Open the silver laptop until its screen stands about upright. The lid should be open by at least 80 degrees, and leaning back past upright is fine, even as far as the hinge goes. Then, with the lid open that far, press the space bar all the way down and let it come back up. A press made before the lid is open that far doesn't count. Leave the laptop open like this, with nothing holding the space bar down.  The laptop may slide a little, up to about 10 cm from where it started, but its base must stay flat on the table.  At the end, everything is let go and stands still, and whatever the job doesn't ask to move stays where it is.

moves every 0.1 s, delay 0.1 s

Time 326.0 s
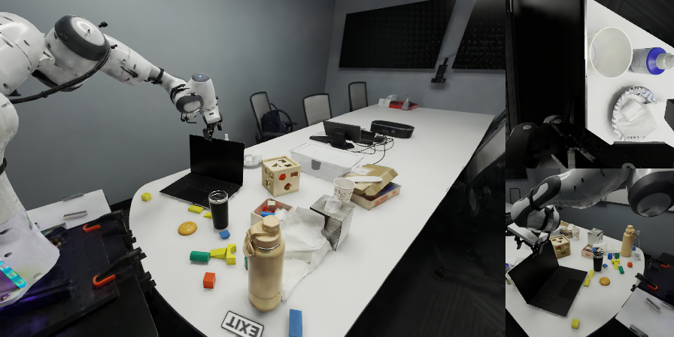C526 R451592530501588548541455580088e383498410

R503504501
R502503500
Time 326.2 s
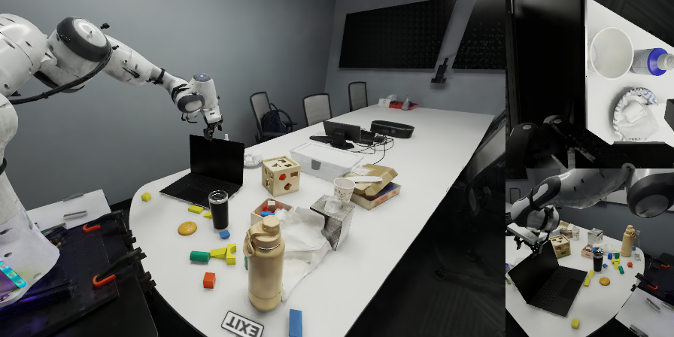C526 R451593530500588548541456580088e383499410

R502502499
hold
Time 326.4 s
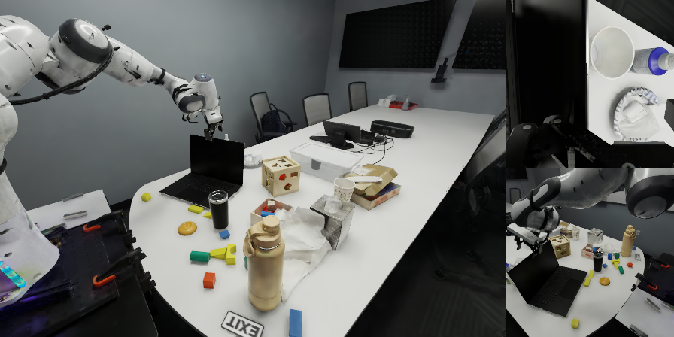C526 R451593530500588547541457581088e384499410

hold
R499499499
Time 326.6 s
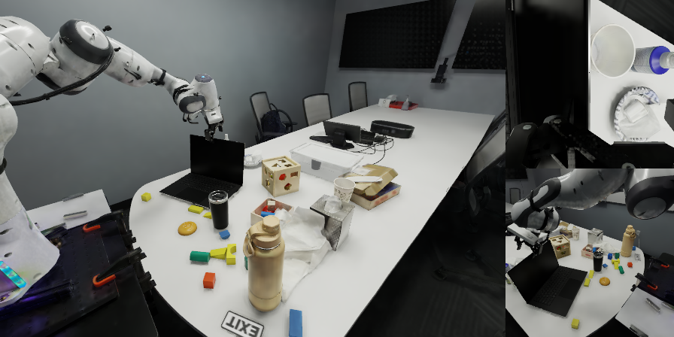C526 R452594530500588547541457581088e384499410

R498498500
R498498500
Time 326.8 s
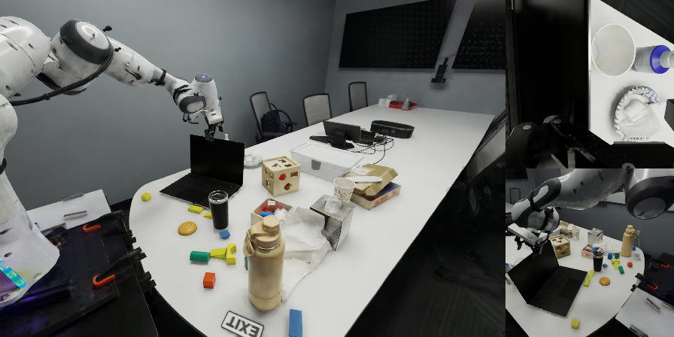C526 R452594530500588547541457581088e384500410

R498498500
R499498500
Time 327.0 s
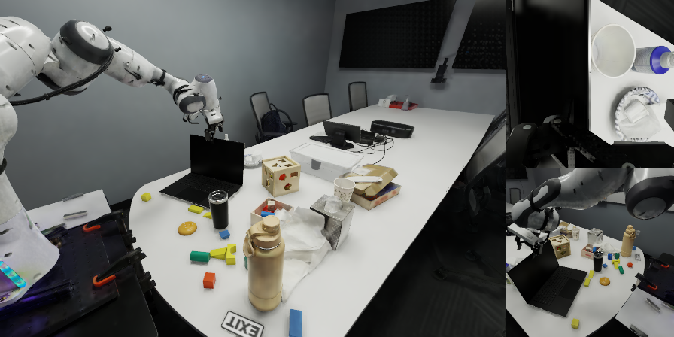C526 R451594530500588547541457581088e384500410

R499498499
R499498499
R499498499
R499498499
R499498499
R499498499
R499498499
R499498499
R499498499
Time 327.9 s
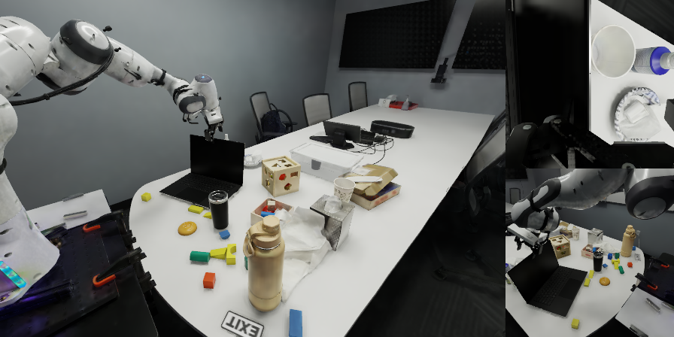C526 R451594530500588547541457580088e384499410

R499498499
hold
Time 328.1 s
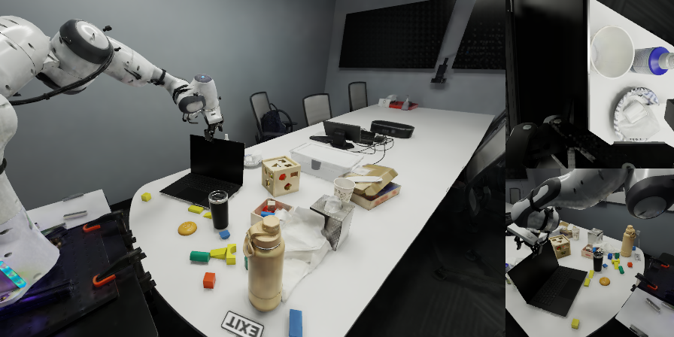C526 R451593530500588548541456580088e384499410

R500501498
R500502498
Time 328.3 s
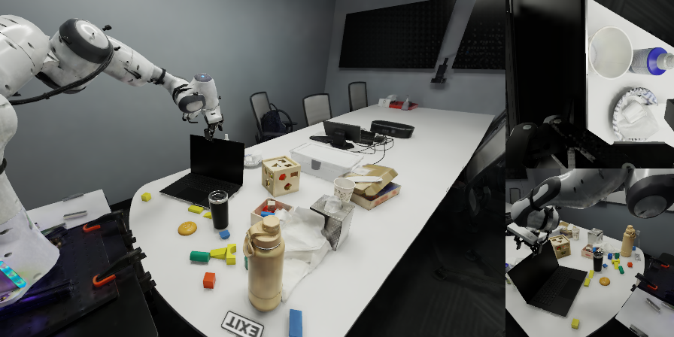C526 R451593530500588548541456580088e384499410

R500503498
R500502498
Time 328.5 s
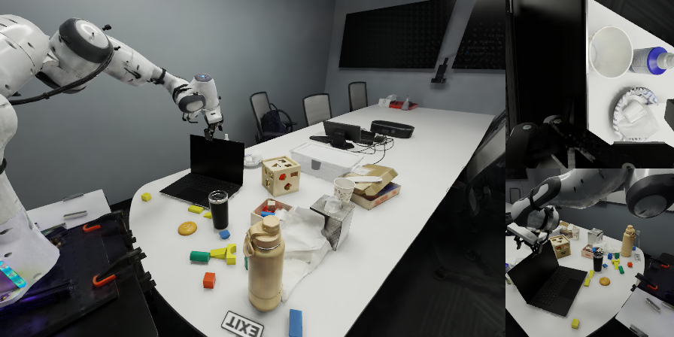C526 R451593530500588548541456580088e384499410

R494498489
R489494479
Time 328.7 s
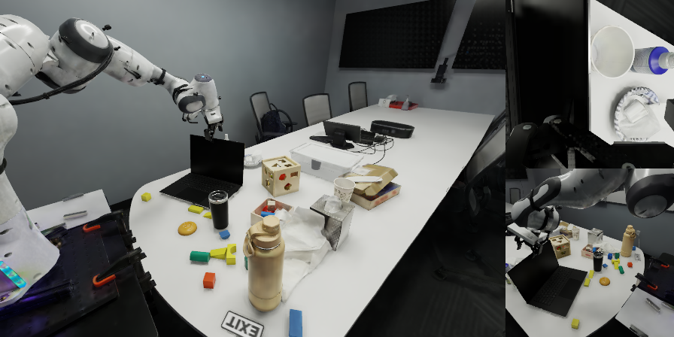C526 R451593529501588547541457580088e383498410

R483490467
R478488459
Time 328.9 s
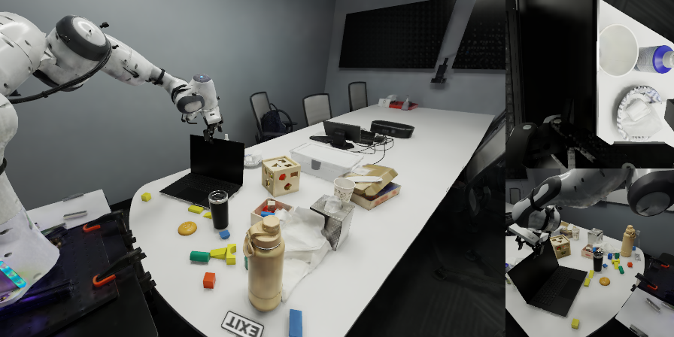C526 R449593525502589547540457581088e381493409

R476487456
R475491453
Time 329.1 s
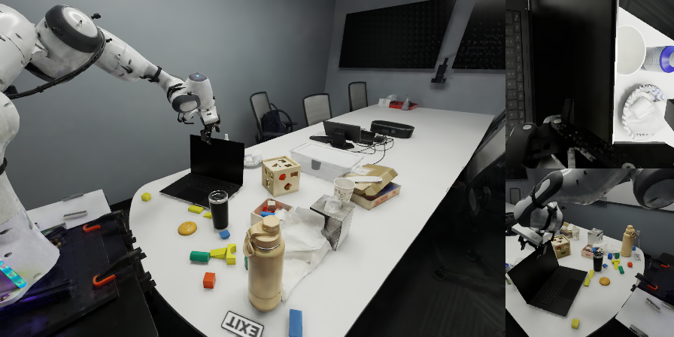C526 R446592519502589546540457581088e377488407

R475495451
R476498450
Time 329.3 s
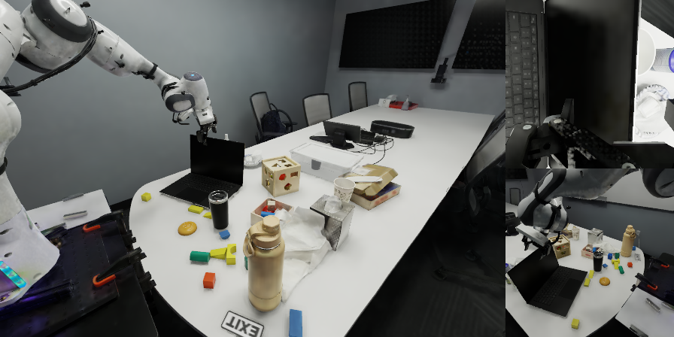C526 R442592513501589546540457581088e374482405

R482497460
R484503464
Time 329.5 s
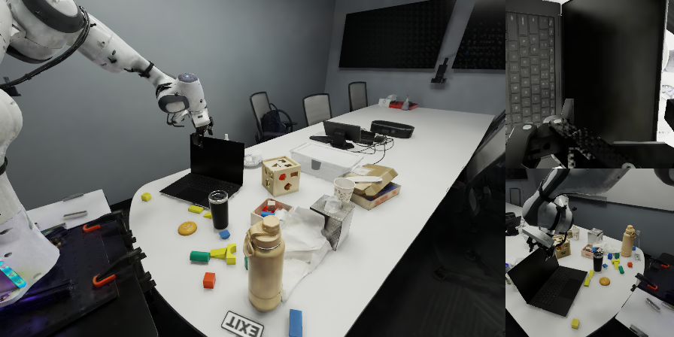C526 R440593508501589546539458582088e373479403

R486509466
R487516465
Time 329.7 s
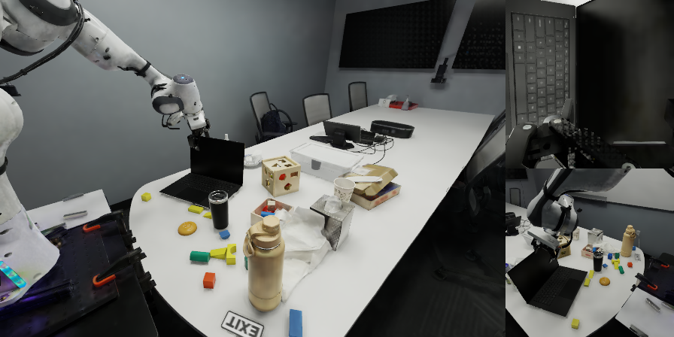C526 R436596501500589546540458582088e372475401

R493513473
R496518479
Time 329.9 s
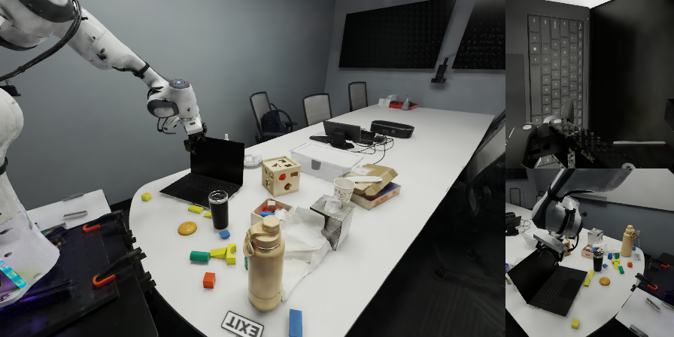C526 R434599497500589545540459582088e372474400

R498523484
R499530486503501499500
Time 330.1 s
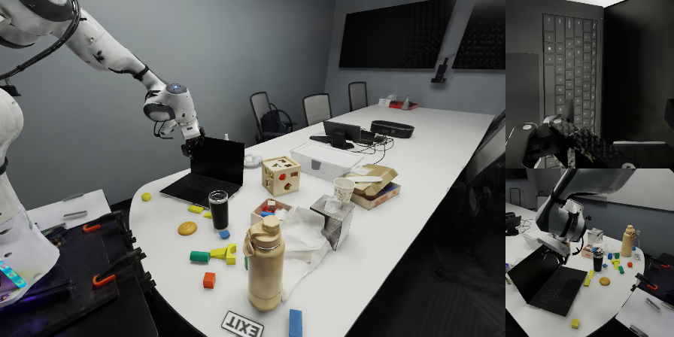C526 R431604492499589545539459582088e371474400

R504525491503501499500
R509531495502502499460
